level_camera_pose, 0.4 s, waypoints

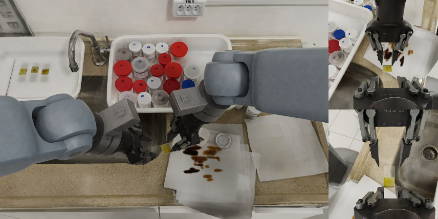R 17 736 249, -35 93 -13, -36 0 93, 24. L -28 702 231, 44 88 17, 36 0 -93, 42. Camera 836, 0 90 43, 100 0 0
R504684312465593487464500593024 L493675308544588517536500407042

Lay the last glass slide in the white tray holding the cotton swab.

R504684312465593486465500593014 L496681309544588516535500406042
